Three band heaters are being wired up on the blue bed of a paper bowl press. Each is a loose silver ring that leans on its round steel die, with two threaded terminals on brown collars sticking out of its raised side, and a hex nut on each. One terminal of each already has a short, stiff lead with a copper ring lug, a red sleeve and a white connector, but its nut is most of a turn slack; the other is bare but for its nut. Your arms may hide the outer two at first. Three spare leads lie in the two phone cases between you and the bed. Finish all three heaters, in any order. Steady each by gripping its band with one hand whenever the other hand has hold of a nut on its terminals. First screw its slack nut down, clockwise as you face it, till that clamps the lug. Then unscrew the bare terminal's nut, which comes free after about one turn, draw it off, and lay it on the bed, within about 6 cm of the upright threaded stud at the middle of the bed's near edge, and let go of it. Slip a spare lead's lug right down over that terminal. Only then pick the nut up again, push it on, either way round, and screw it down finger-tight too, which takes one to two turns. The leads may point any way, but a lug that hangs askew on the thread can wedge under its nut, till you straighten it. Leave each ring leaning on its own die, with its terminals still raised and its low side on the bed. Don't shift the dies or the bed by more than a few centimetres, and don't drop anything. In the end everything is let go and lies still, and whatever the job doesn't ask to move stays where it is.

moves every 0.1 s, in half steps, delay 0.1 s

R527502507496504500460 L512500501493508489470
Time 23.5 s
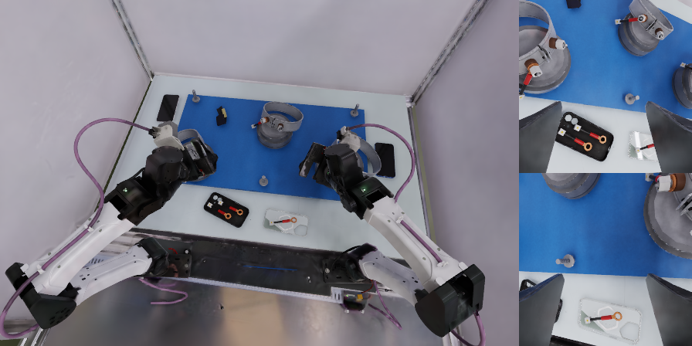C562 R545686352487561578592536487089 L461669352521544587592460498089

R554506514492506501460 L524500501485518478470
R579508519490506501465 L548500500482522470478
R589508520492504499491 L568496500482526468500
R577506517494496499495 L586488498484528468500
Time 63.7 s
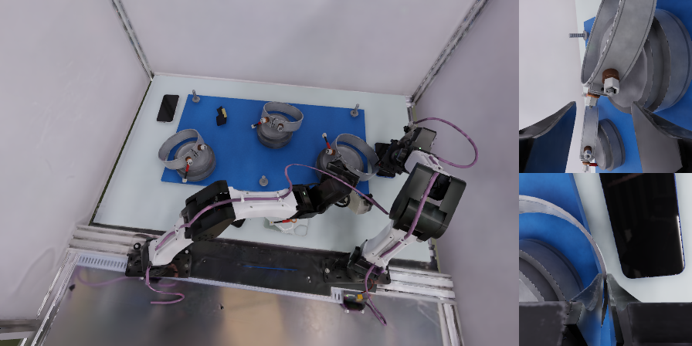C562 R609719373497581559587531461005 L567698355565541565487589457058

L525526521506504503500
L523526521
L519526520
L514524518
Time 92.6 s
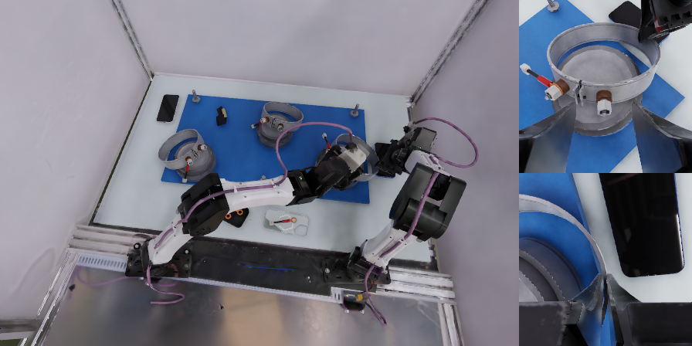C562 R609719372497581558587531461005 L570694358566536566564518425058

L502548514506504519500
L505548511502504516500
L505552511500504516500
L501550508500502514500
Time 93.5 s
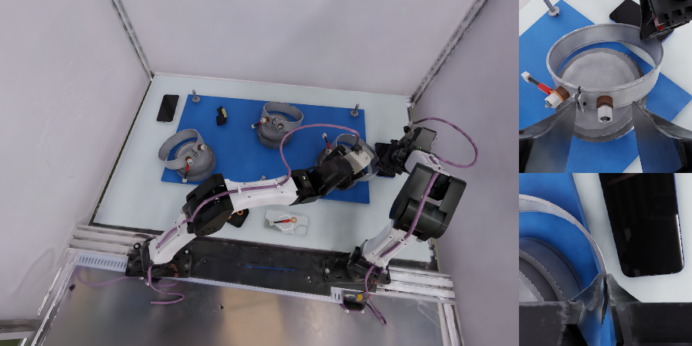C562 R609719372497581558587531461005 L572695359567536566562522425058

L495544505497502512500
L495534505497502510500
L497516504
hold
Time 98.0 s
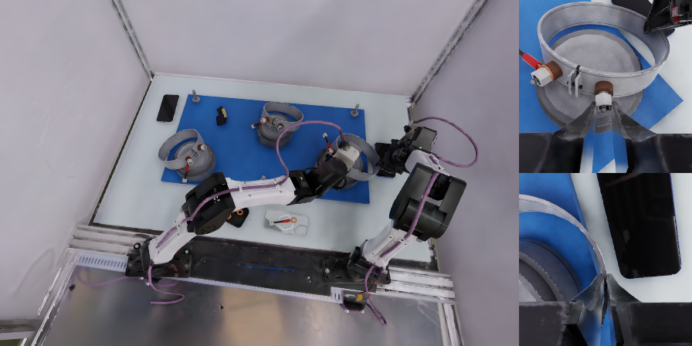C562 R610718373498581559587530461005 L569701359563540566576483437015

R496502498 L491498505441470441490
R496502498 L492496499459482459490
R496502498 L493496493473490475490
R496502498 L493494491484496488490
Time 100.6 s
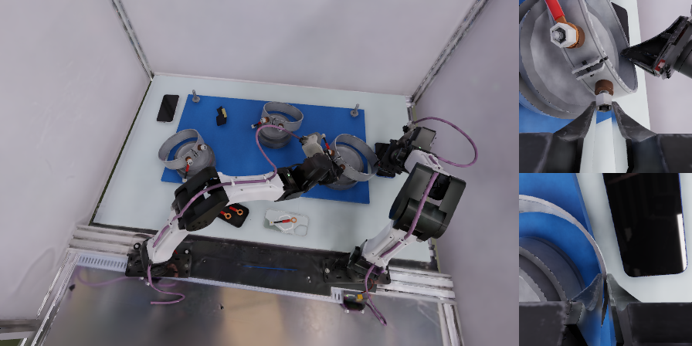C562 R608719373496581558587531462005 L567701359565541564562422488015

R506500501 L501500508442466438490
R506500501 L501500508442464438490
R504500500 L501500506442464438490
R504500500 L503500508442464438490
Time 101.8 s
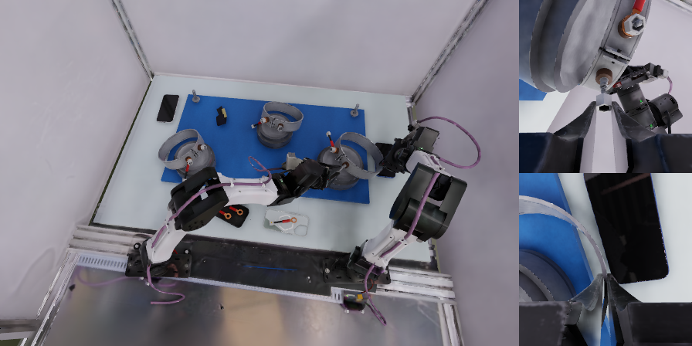C562 R613718374503580560587527459005 L565700358565542563508413550015

R473506491495492509496 L504514503
R477506491495494509496 L505516505
R478506488495494509496 L505516505
R478506488495494509496 L505516505
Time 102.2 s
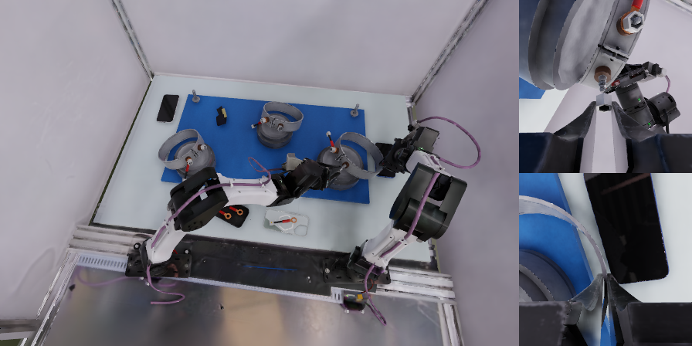C562 R613718374503580560587527459005 L566698358566540564506413549015

R479506490495494509496 L503520506
R481506490495494507496 L500526504
R483504494497494506496 L500530502
R490502497498496504496 L500534502499500506490
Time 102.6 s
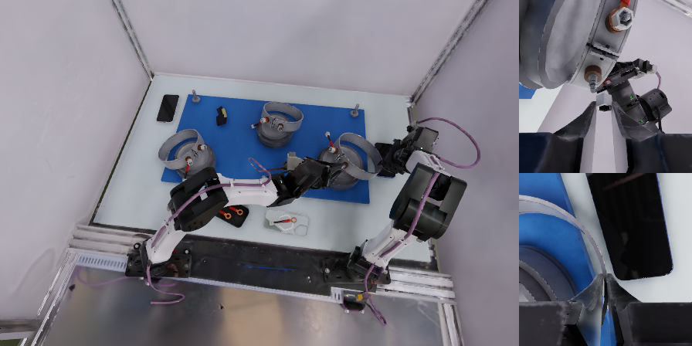C562 R611719373501581558586529459005 L566698359566538565503412548015

R494500499 L500532500497500506490
R494500499 L500520500
R494500497 L498518498499502506490
R494500497 L498516498
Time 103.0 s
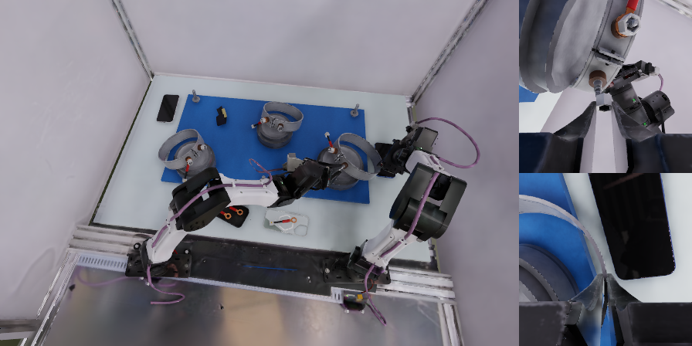C562 R611719373501581559587529459005 L566699359566538565504412548015

R496500497 L498516498
R494500497 L498516498
R496500497 L500516498
R494500497 L500516498
R496500497 L500516496
R496500497 L500514498
R494500497 L500514498
R496500497 L500514498
R496500498 L500512496
R496500498 L500512496
R496500498 L500512496
R496500498 L500512498
R496500498 L500512498
R496500498 L500512498
R496500498 L500512496
R496500498 L500512496
R496500498 L495508491
R496500498 L488506487
R496502498 L479502478
R496502498 L470496471
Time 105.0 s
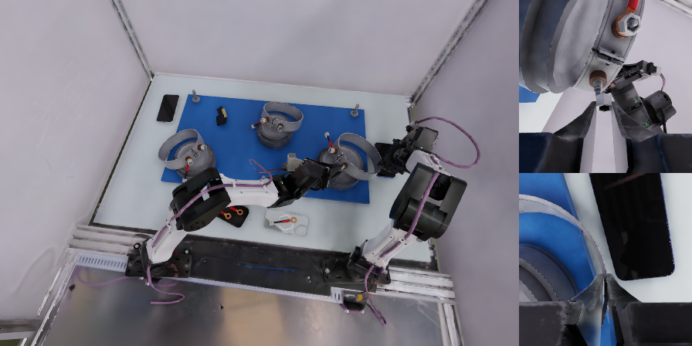C562 R611718373500581559587529460005 L566700358566538565504412547015

L447488476494502519490
R509498507503502494496 L426472489492504531490
R520496512507502489496 L407474501491508539490
R530494519508506485496 L393476511491510543490
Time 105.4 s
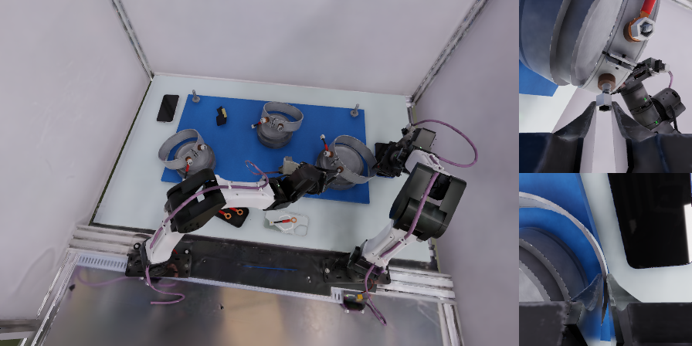C562 R605720370491583555586534463005 L561702354563548561516415550015

R534494518508508485496 L388476525492510537490
R534494518508508485496 L395462531495510529490
R534494518508508485496 L404446526496514521490
R532494516509508487496 L410440521498516516490
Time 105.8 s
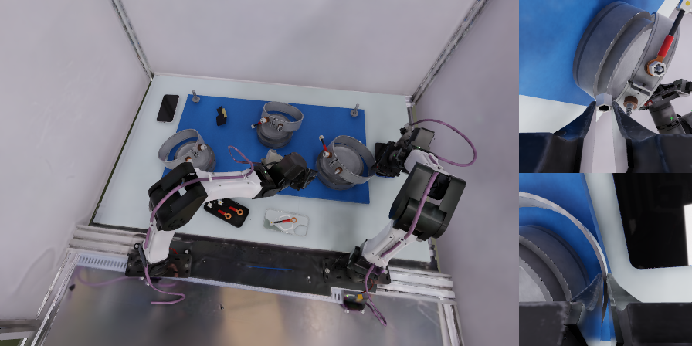C562 R606720370492583555587533463005 L543708359551566555538425554015

R530494517509508487496 L410438523500518514490
R528492519509506489496 L408444525500518514490
R528492517509506489496 L408450525500518516490
R528492517509506489496 L410454523500520516490
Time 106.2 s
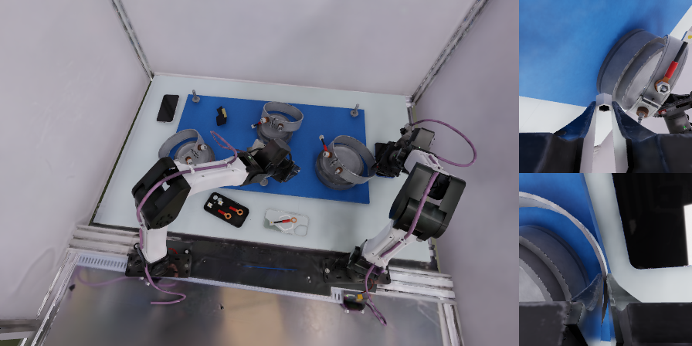C562 R606720370492583555587533463005 L529708363546575548551434555015

R528492517509506489496 L412458521500520516490
R526492517509506489496 L414456520500522516490
R526492517507506489496 L414456522500522516490
R526492517507506487496 L416456524498524518490
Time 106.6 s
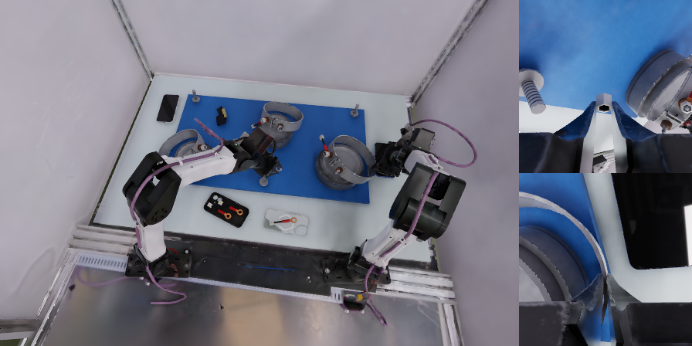C562 R606720371492583556586534463005 L514713366537585538566447554015

R526492517507506489496 L434446524502524514490
R526492517507506489496 L438452522500526516490
R524492515507506489496 L437472516497530523490
R520494514505504491496 L438492507489532527490
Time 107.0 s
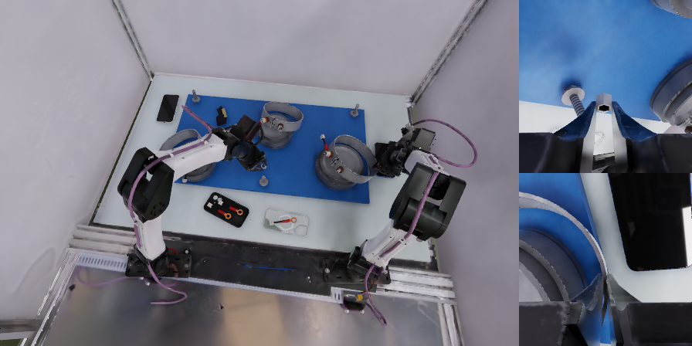C562 R607719371494582557587532462005 L503711369530590531577458547015

R513494510505502493496 L442508503486534532490
R509494509503502496496 L454512489482534532490
R505496507 L467510480482536532490
R498498504 L479504478481536530490
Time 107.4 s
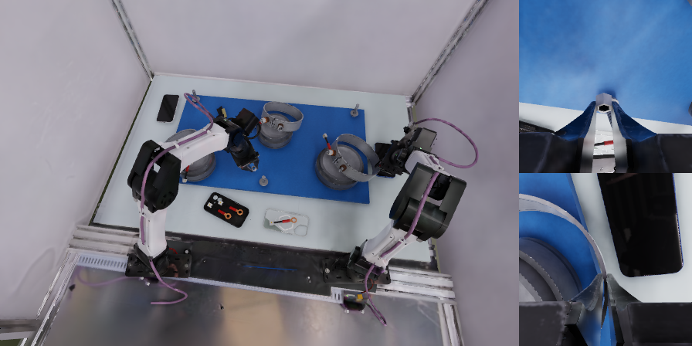C562 R610719373499581559587530461005 L496718368517597516590478537015

R492498499 L487502477480536531490
R488500497 L491502479481534528490
R487500495498496504496 L493498479485532524490
R487500495498496504496 L492492481490524519490
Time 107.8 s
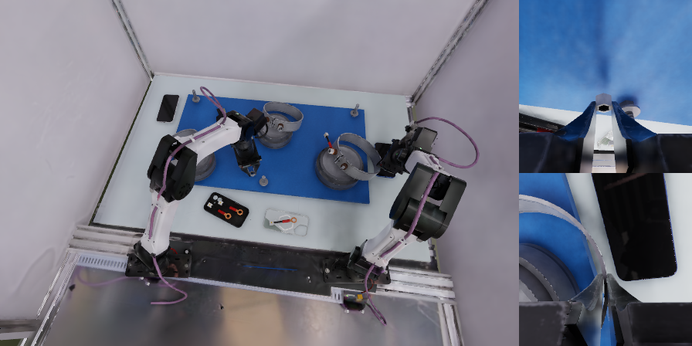C562 R611719373500581559587529461005 L496725366504600501598496520015

R487500495 L491484489495514513490
R487500495 L494482501503506506490
R487500495 L497482506506502501490
R489500495 L499486510508500499490
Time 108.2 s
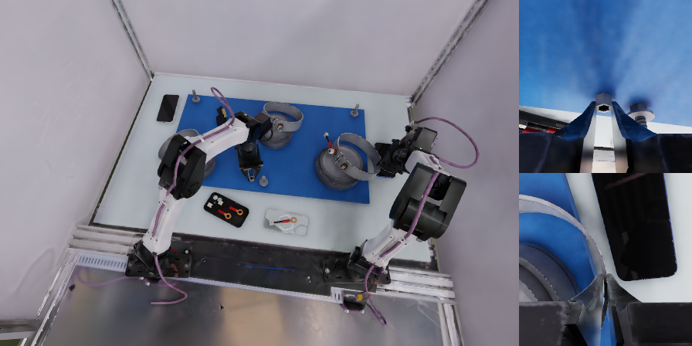C562 R611719373500581559587529461005 L495726364501600497599500515015

R491502495 L499492510508498499490
R491502495 L499492510508498499490
R491502495 L499492508508498499490
R491502495 L497492506506498501490
R491502495 L497492506506498501490
R493502495 L497492506506496501490
R493502495 L497492506506496501490
R493502495 L497492506506496501490
R493502495 L497492506506496501490
R493502495 L497492506506498501490
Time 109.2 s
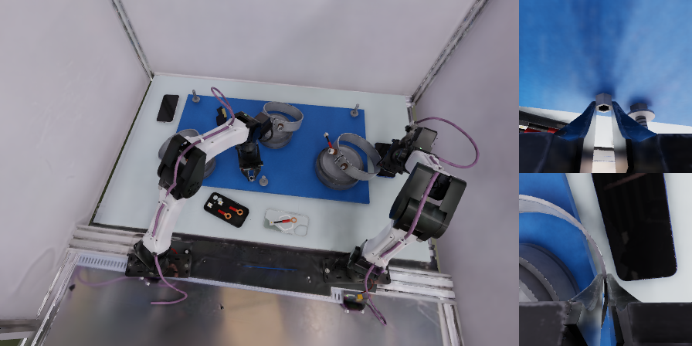C562 R611719373500581559587529461005 L495726364501600497599500514015

R493502495 L497492506
R494502497 L497494506
R494500497 L497494506
R494500497 L498494504
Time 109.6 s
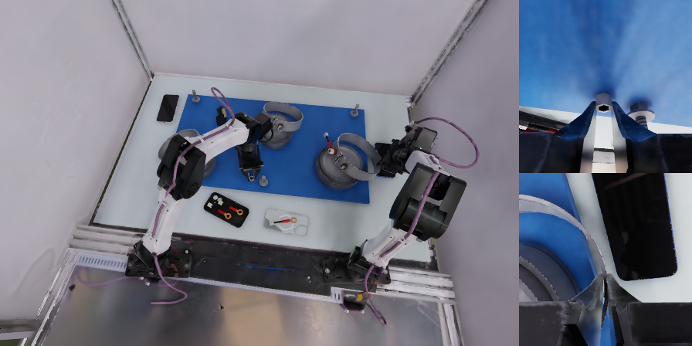C562 R611719373500581559587529460005 L495726364500600499599500514015

R496500497 L500494504
L500494504
L500494502
L500494502
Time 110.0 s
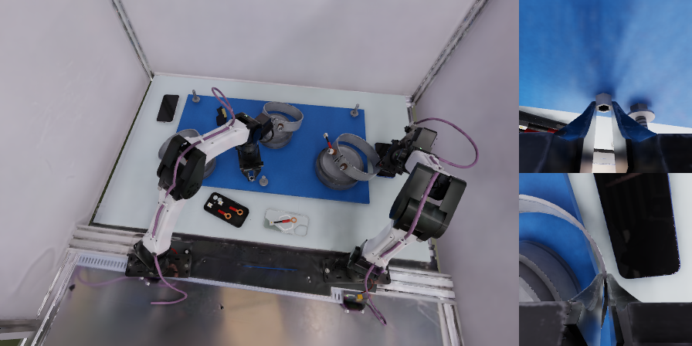C562 R610719373499581559587530461005 L495726364500600499599500514015

L500494502
L500494502
L500494502
L500494502
L500494502
L502496500
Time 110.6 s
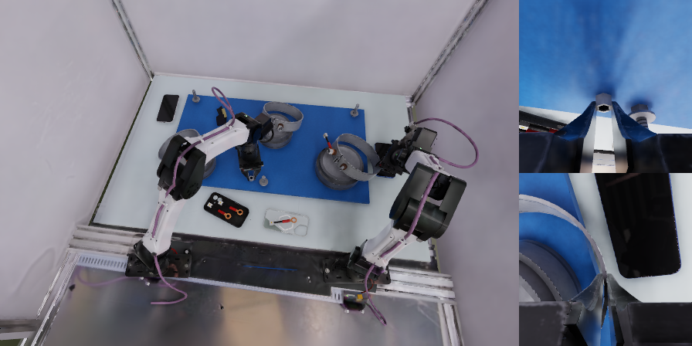C562 R610719373498581558587530461005 L494726364499600500599501514015

L504496500
L504496500
L504496500
L504496500498500496514
L504496500498500496509
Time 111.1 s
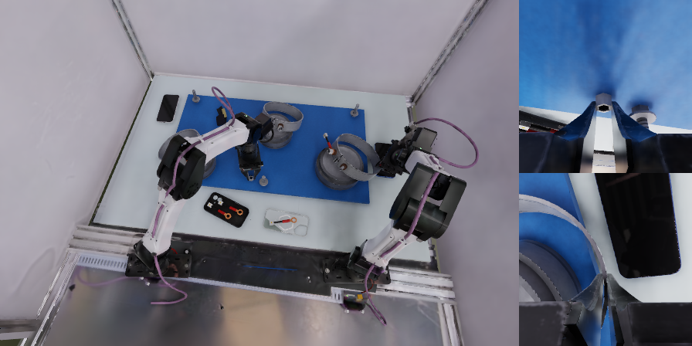C562 R610719373498581558587530461005 L494726364499600500599501514015

L504496500498500496508
L504496500
L506496499
L506496499
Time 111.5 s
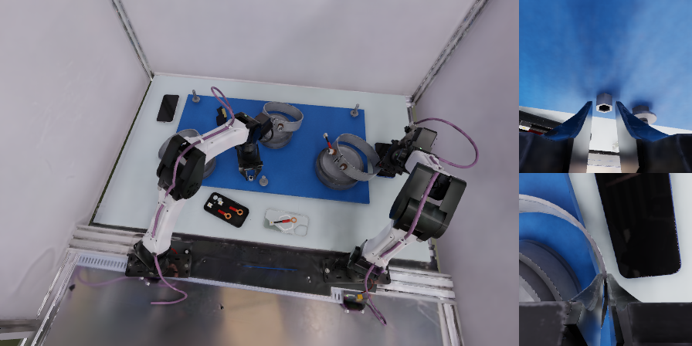C562 R610719373498581558587530461005 L494726365499600500599501515024

L506496499
L506496501
L504496502
L504486502
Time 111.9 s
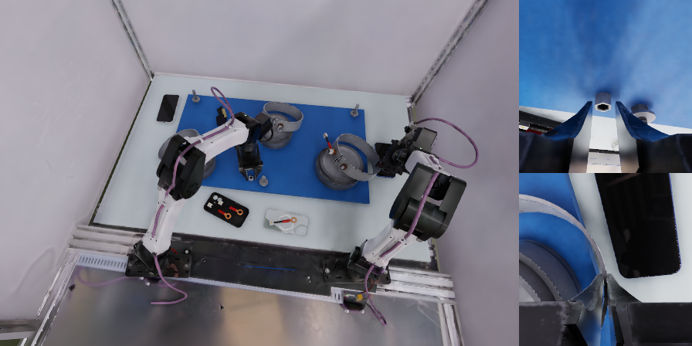C562 R610719373498581559587530461005 L495726364500600500599500515024

L502474502
L500458502
L498446496
L472448487498512502500
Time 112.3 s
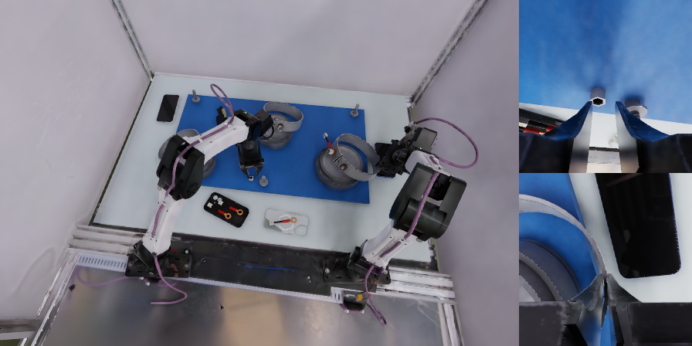C562 R610719373498581559587530461005 L496721366502600502599498515024

L447454480497524504500
L438476451495528507500
L437498425495528509500
L444520404493528509500
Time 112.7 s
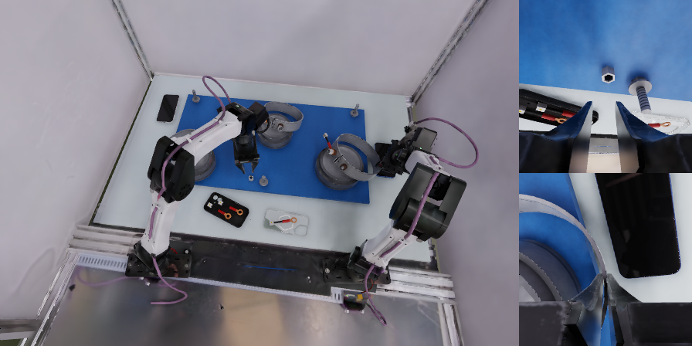C562 R610719373498581559587530461005 L489714362502600501600498506024

L462528404497526504500
L479530412500524502500
L488530419502520500500
L495526440502514500500
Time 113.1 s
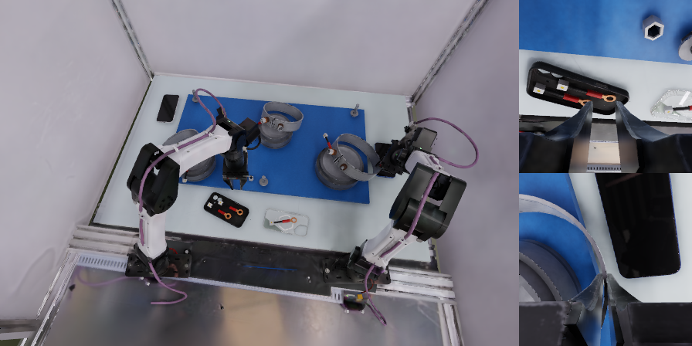C562 R610719373498581559587530461005 L482716346500600499600500495024

L498522466502552502500
L500520486502592502500
L499520492500628504500
L499520492501648506500
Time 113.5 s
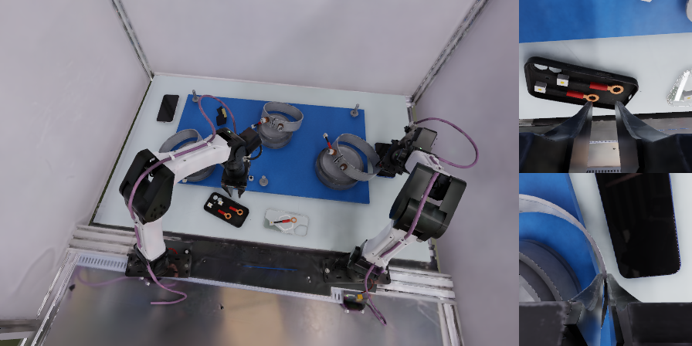C562 R610719373498581559587530461005 L482716343502600501594499467024

L500520496501656506500
L498522500501660508500
L496522502501662508500
L496522502501664510500
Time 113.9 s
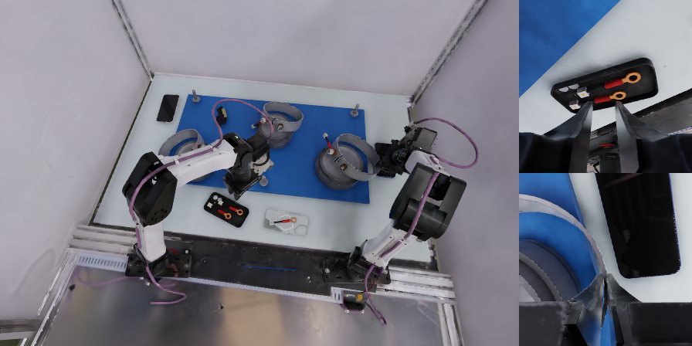C562 R610719373498581559587530461005 L483716343502600502549500413024

L496522500501664510500
L494522497501664510500
L490522481501624508500
L490520471501582506500
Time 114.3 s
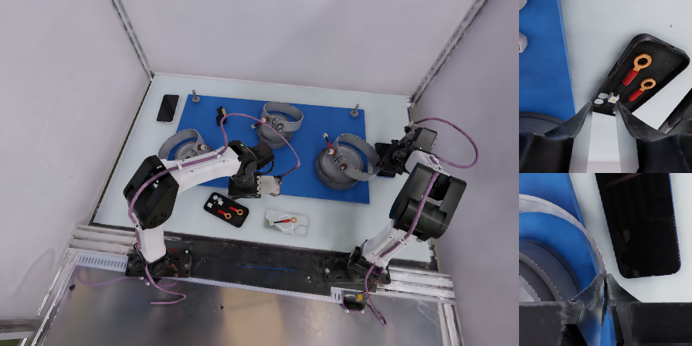C562 R610719373498581559587530461005 L482717342501600501479501402024

L492522463500546504500
L494526464498528504500
L493524473499516506500
L493526477499512506500
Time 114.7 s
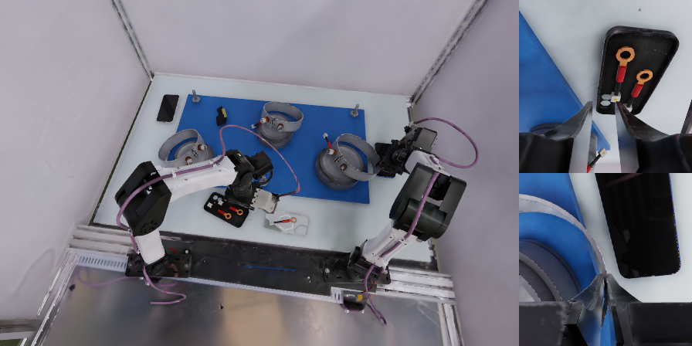C562 R610719373498581559587530461005 L482718338502600501462502408024

L493526477499510506500
L489528473499510506500
L489526473499510506500
L489526473499510506500
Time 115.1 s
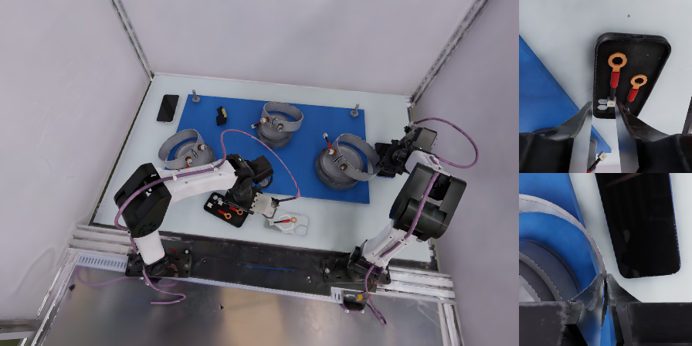C562 R610719373498581559587530461005 L481719336502600501459502409024

L491524479499510506500
L492522483499508506500
L490518487499506506500
L491518489499504506500
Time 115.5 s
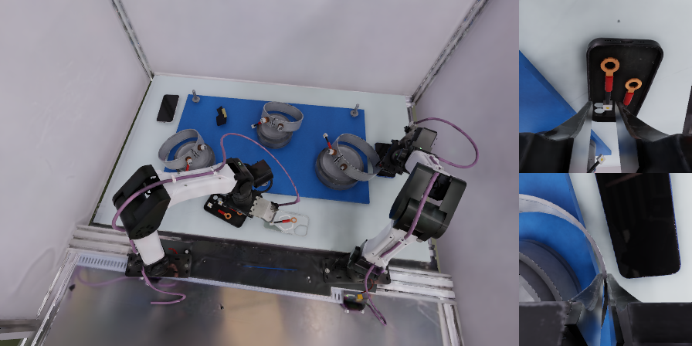C562 R610719373498581559587530461005 L482720335503600501457502410024

L488516487497504506500
L488518487497504506500
L489516489497504506500
L493510493498504504500
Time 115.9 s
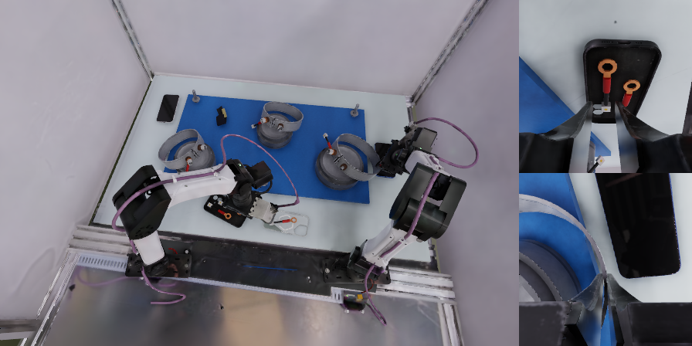C562 R610719373498581559587530461005 L481721334501600500456501410024

L498506498
L498504500
L498504500
L498504500
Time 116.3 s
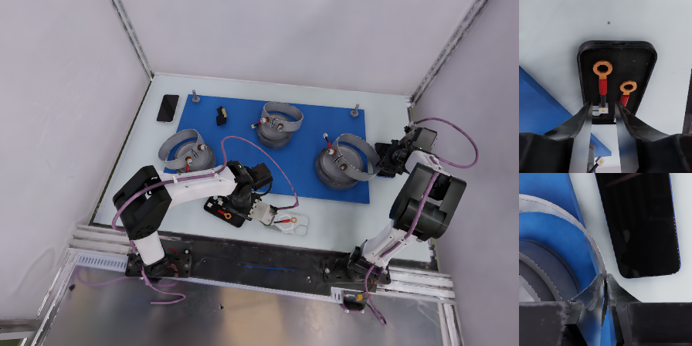C562 R610719373498581559587530461005 L481722333501600501455501411024

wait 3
L498514500
L498524502
L496530502
L498530502
L500526504
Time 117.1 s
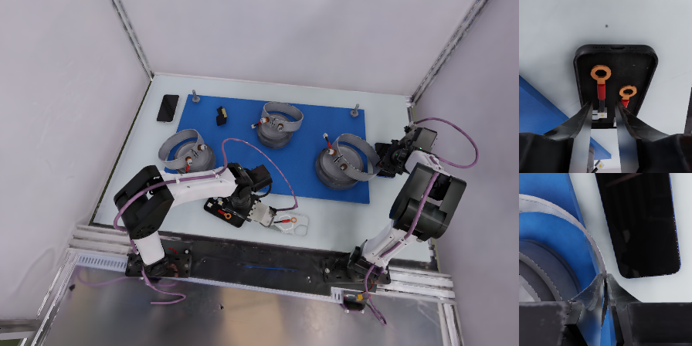C562 R610719373498581559587530461005 L480725333500600500455500411024

L502524504
L503524506
L500524504
L500518504
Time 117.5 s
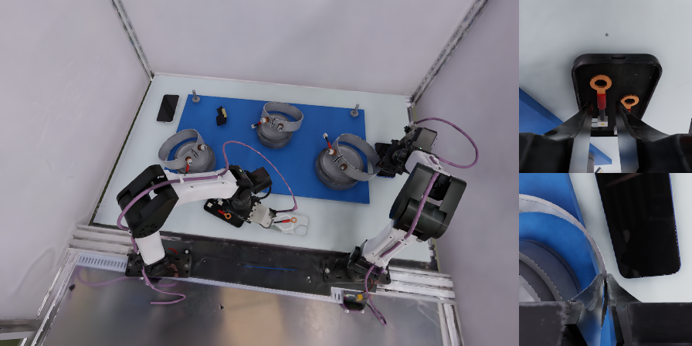C562 R610719373498581559587530461005 L480728333501600500455501411024

L498512504
L500508504
L498506502
L496506502
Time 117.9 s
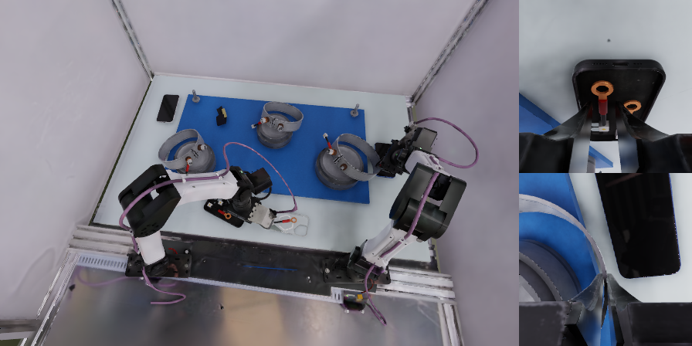C562 R610719373498581559587530461005 L481729333501600501454501411024

L496506500
L496506500
L496504500
hold
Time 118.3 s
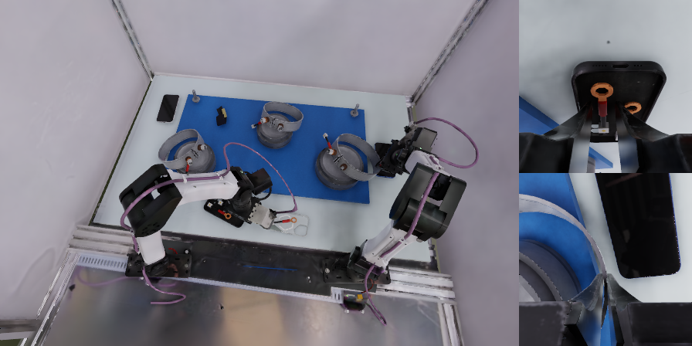C562 R610719373498581559587530461005 L480729333500600500454500411024

hold
hold
hold
hold
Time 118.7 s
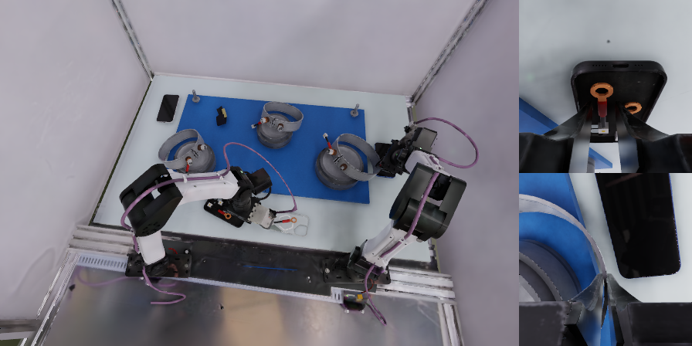C562 R610719373498581559587530461005 L480729333500600500455500411024

hold
L500500500500500500476
L500500502500500500476
L500500500500500500486
L502500500500500500493
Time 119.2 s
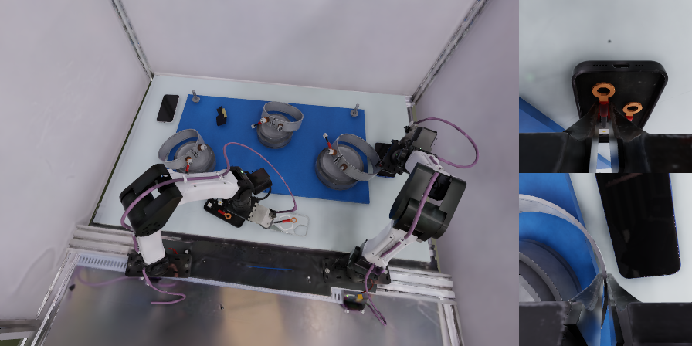C562 R610719373498581559587530461005 L480729334500600500455501411008

L502500500500500500493
L500500500500500500493
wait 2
L502496500
L502494500
L502476500
L502460502
L502440502
L504424503
L519420504512500486493
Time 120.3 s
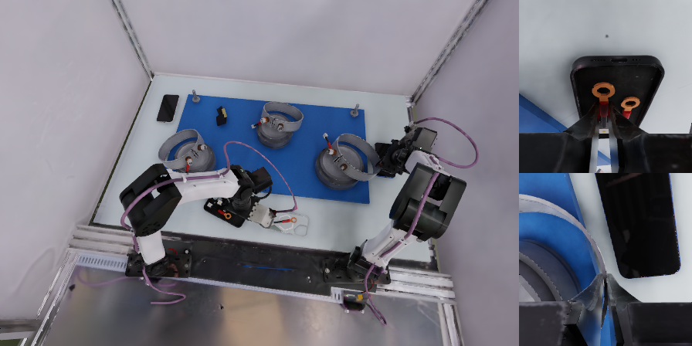C562 R610719373498581559587530461005 L480726334499600499455499411008

L529424505523502475493
L551430508532502466493
L574438511536502463493
L568458512529500470493
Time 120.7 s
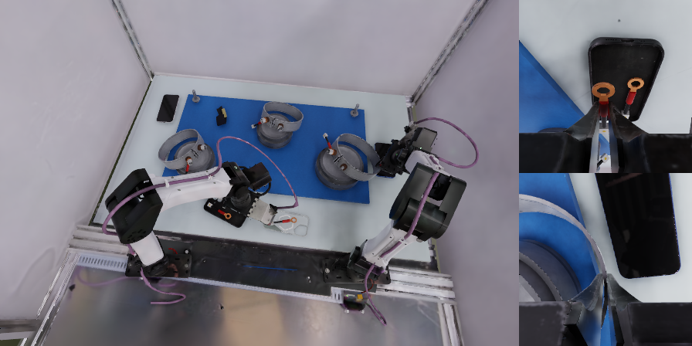C562 R610719373498581559587530461005 L484717334510599510454513412008

L579464517527498471493
L583460524527496471493
L592456525527496471493
L606452528528496468493
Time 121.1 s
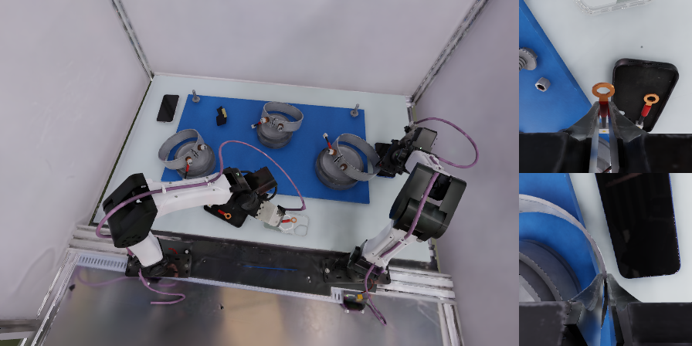C562 R610719373498581559587530461005 L493715336519596519454526415008

L616450530528496466493
L612454531526496467493
L612454531524496467493
L614452531526496467493
